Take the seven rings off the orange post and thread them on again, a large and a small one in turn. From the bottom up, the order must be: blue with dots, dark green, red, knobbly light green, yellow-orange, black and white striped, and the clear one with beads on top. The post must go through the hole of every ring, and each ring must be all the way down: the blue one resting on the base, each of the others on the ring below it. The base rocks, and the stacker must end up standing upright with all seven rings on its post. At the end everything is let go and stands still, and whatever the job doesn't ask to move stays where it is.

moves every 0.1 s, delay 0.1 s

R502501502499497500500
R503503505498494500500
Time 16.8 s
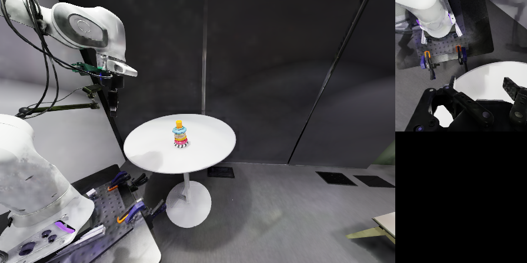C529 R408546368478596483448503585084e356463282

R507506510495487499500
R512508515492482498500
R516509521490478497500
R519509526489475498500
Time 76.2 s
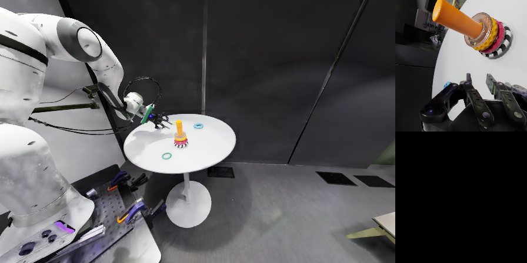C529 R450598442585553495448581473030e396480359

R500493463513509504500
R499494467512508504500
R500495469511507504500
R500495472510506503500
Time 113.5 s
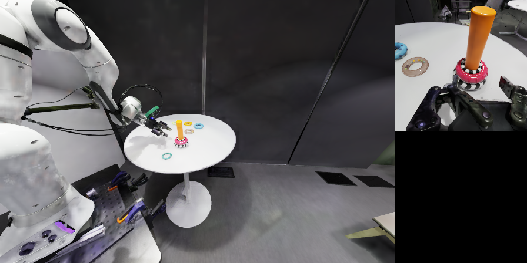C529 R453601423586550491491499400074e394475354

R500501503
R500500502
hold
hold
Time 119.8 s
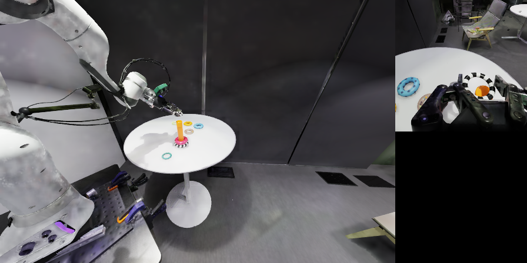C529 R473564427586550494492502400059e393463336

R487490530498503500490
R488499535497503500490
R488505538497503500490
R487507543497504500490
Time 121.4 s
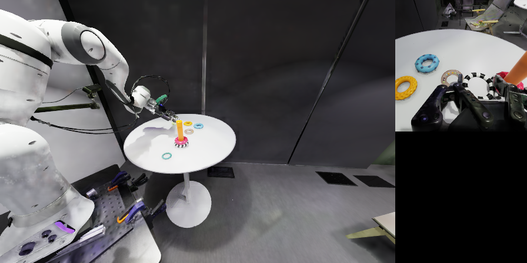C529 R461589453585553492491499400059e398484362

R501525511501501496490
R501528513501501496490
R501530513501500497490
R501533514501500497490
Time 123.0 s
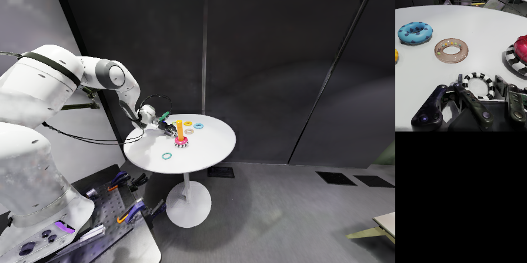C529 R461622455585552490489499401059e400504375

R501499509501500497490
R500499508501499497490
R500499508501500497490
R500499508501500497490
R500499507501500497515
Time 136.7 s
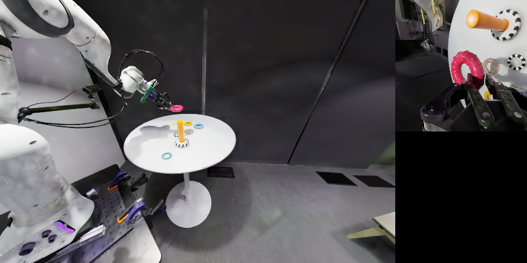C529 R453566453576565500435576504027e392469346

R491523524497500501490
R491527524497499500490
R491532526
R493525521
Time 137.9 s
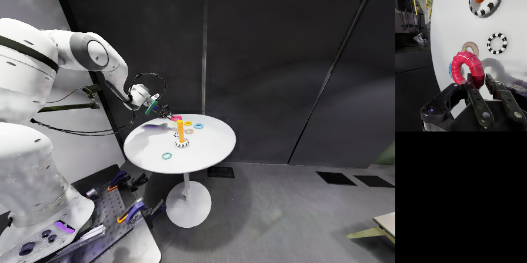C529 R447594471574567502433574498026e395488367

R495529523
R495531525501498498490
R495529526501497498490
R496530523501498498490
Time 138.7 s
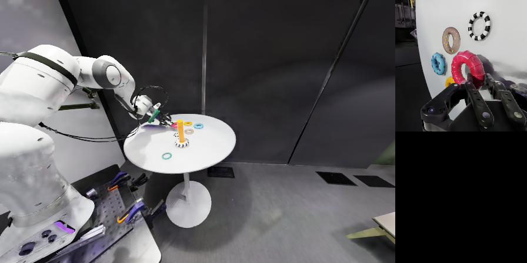C529 R444613480574567505433574495026e395504376

R500510509
R500508507
R499506506
R499503506
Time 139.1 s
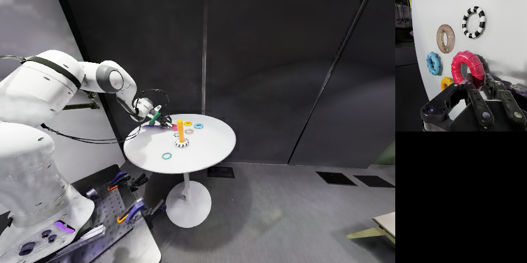C529 R444618481574567505433575496026e395508378

R499503506
R499504506
R499503505
R499501505
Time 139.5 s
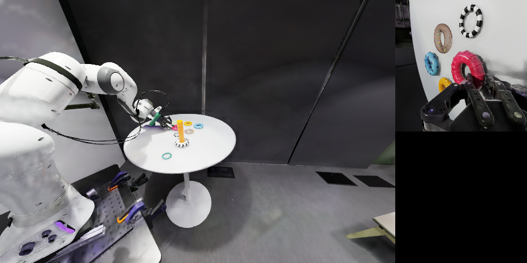C529 R444620481574567505433575496026e395510379

R499499505
R499497505
R499497504
R498497504500499499514
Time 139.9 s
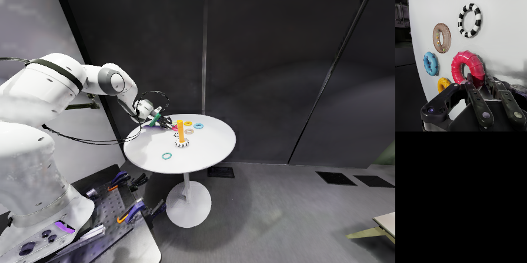C529 R445621482575566505434575496026e395511379

R498498504500499499510
R499498503500499499510
hold
hold
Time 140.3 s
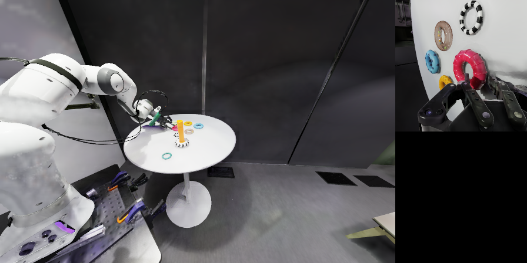C529 R444620483575566506435576496036e394511379

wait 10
R494495499
R489489499
R485474499
R483459498499499502500
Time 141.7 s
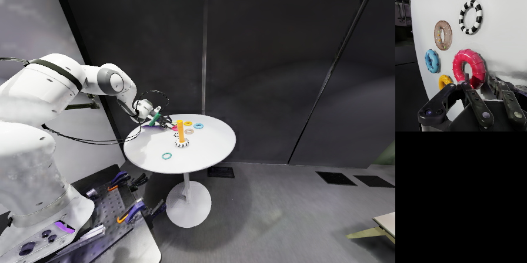C529 R443620483575565506435576495036e394511379

R500455498499498503500
R518458494498498504500
R531467489497498505500
R538478488497497506500
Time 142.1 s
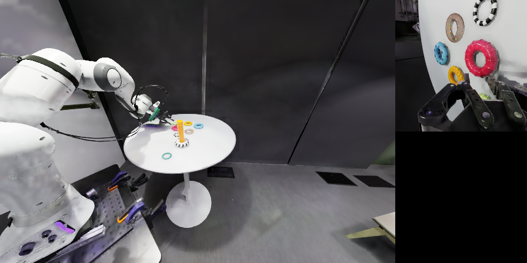C529 R445609487575565510435576494036e394507377

R539484490497497507500
R537487491497497508500
R536491494497496508500
R536494497498496508500
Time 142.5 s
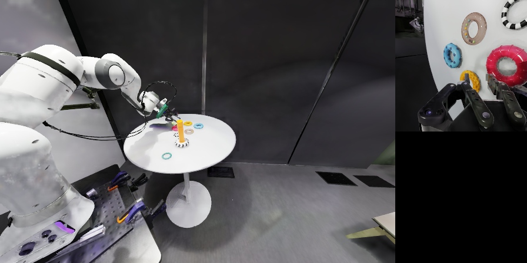C529 R459604487573568512433574490036e401504375

R535497500498496507500
R534502502498496507500
R530506504499497507500
R525510506499498506500
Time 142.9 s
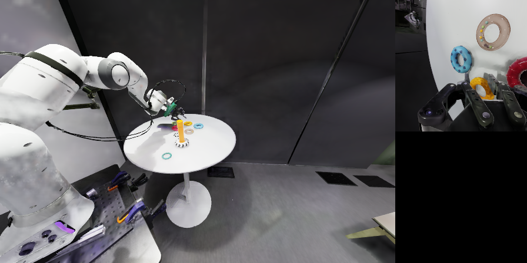C529 R473603487569571514431571485036e408505373

R519511506499498506500
R510509506500499505500
R507507506500499505500
R506506506500499505500
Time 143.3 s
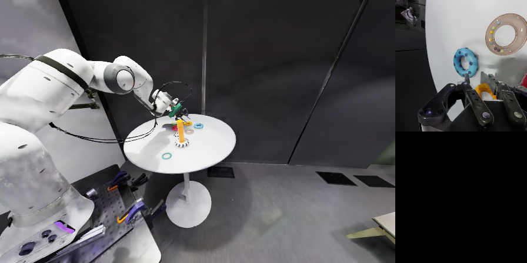C529 R480605487568572515430569483036e412508373

R506505505500499505500
R507504505500499505500
R507504504500500505500
R503504504500500504500
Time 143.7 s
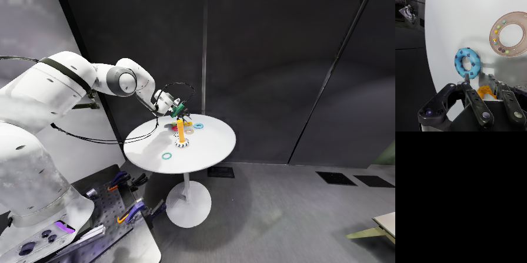C529 R483606488567573516429568482036e413510373

R503504504500500504500
R502504504500500504500
R501504504501500505500
R500503503501500504500
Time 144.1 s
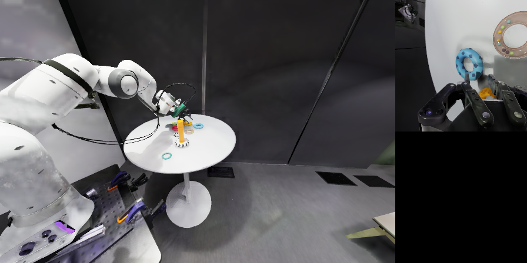C529 R485607488566573516429568481036e414512373

R499502502501500504500
R497501502500500504500
R497501502500500504500
R496501502500501504500
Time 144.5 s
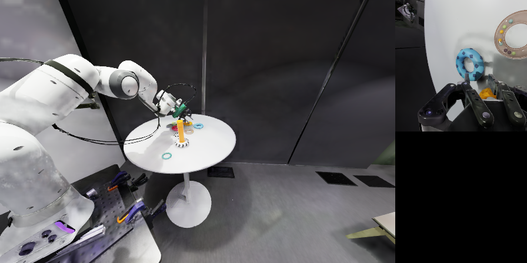C529 R486607489566574516429567481036e415512373

R497501501500501503500
hold
hold
hold
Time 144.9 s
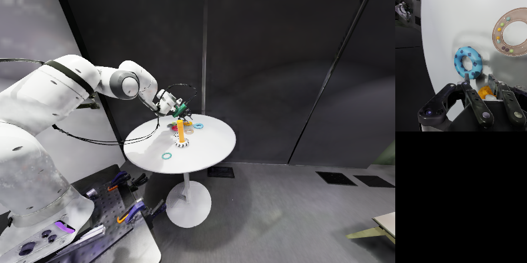C529 R485607489563576516427565482036e415513373

hold
hold
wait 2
R505506500
R509512501
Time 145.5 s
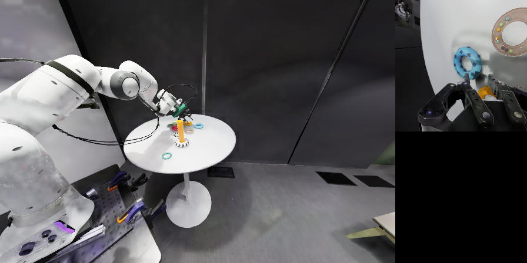C529 R485608489563576516426565482036e416513373

R514521503
R517526504
R515522505
R513518507
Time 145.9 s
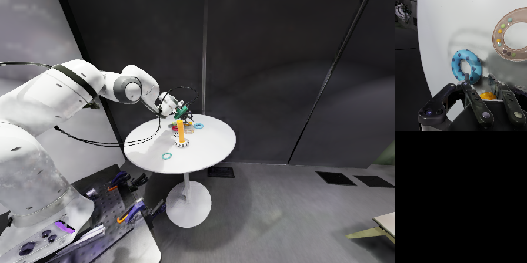C529 R488613489563576515426565481036e417518374

R512514508
R509508508
R508508507
R508508507
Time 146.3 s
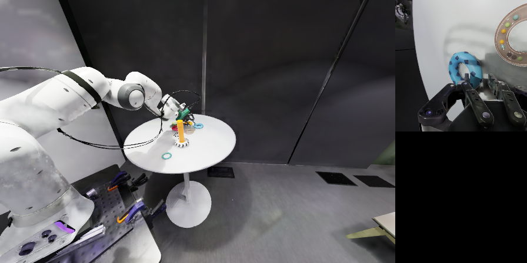C529 R491618489563576514426565481036e418524375

R507508506
R506506506
R506506505
R505506505
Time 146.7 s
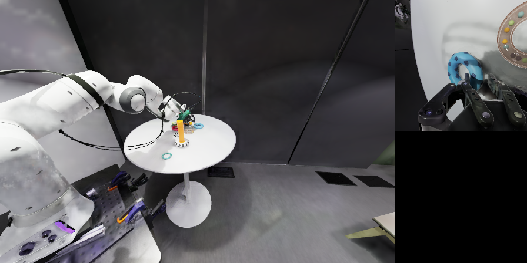C529 R493620490563576515426565482036e419528375

R505506505
R504507504
R503507503
R501507502
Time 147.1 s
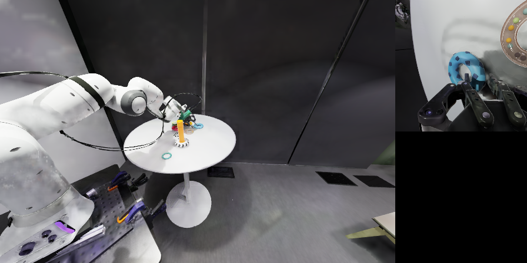C529 R494621491563576515426565482036e419530375

R500507501
R500507501
R500507501
R499507500
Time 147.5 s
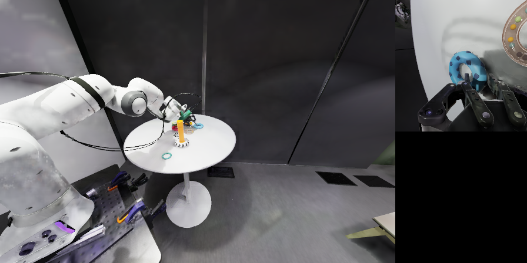C529 R494621491563576515426565482036e419531375

R499507500500499500464
R499507500500499500464
R499506500500499500467
R499505500500499500473
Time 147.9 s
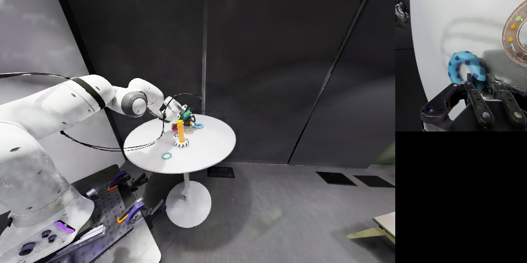C529 R494621491563576515426565482028e419531375

R499505500500499500473
R499505500500499500473
R499505500
R499505500
R499505500
R499505500
R499505500
R499505500
R499505500
R499505500
R499505500
R499505500
R499505500
R499505500
R499495500
R499485500
R496465495500500500490
R494444490500501500490
R488428476500505500490
R481420460499510500490
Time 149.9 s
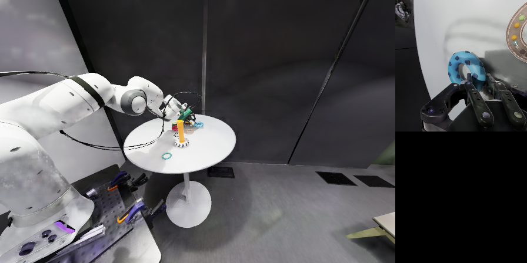C529 R494616492563576516426565482028e419527375

R482438458499510500490
R477441449498511500490
R474442442498513500490
R477455449498510500490
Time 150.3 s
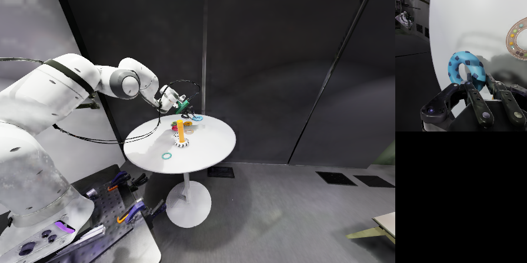C529 R492599486564576512425565488028e416510371

R475448446499511499490
R474442441499513499490
R478453449499511499490
R475447445499511499490
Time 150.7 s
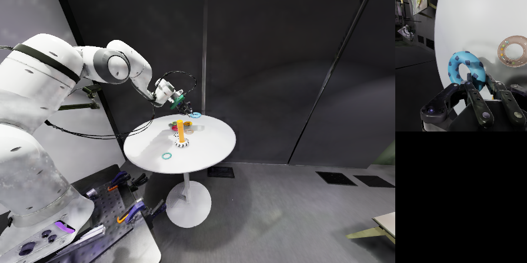C529 R487587476565576505424565495028e413496366

R473444440500513499490
R477455448500511499490
R476461447500509499490
R475468445500508499490
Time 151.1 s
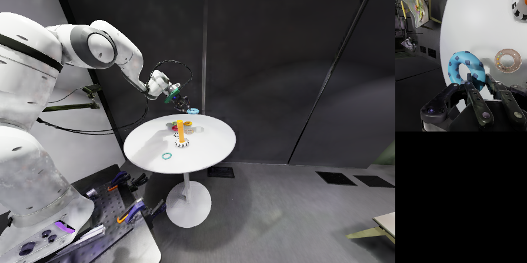C529 R482575466564577498423564502027e408485359

R474472441500508498490
R477476449500506498490
R475480446500505498490
R473484443501504498490
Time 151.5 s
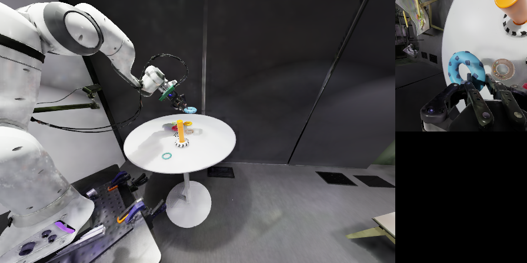C529 R478570457564576495424564505027e404477352

R471487438501503499490
R475488446
R475490446
R476493446
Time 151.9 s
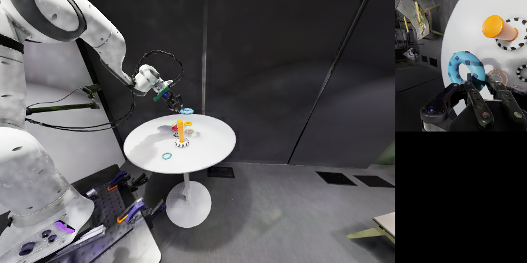C529 R472569446564577492424564506027e400470345

R477495447
R480495450502501498490
R486493461502500497490
R489493465503500497490
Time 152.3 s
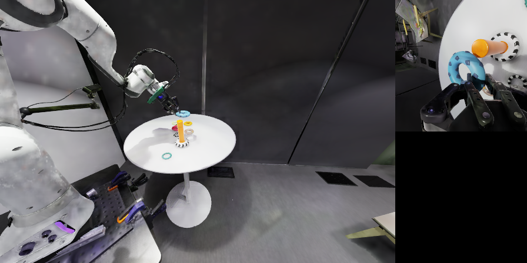C529 R467570436563577491423564506027e397465338

R490493469503500497490
R492493470503500497490
R493492472503500497490
R494492473503500496490
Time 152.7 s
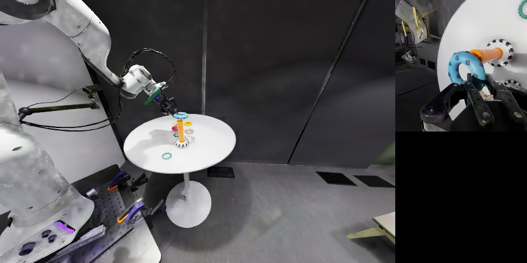C529 R464570431563578491423563506027e395463335

R495491475502500496490
R495492476502500496490
R496492477502499496490
R496492478503499496490
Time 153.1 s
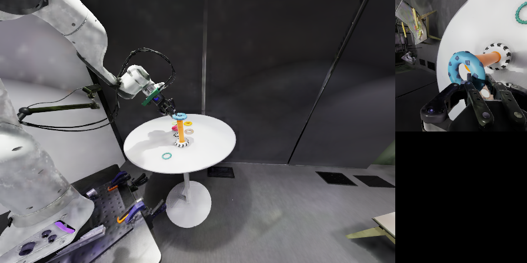C529 R463571427562578491423563506027e394462332

R497491481503500496490
R499491483503500496490
R500490485503500496490
R500491485502499496490
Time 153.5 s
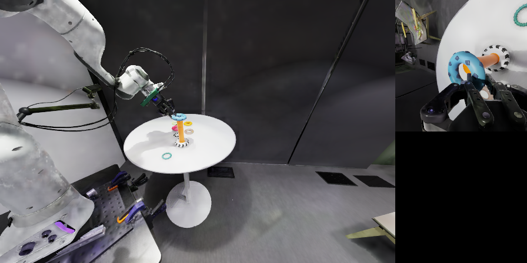C529 R462571426562578491423563507027e393462331

R500491485502499496490
R499493486502500497490
R498495488
R498498492
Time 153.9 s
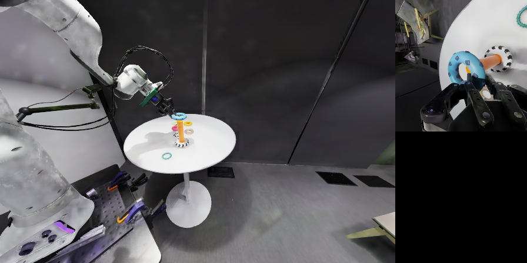C529 R462569424565576493424565508027e392461329

R498500497
hold
R500502502
R501502503
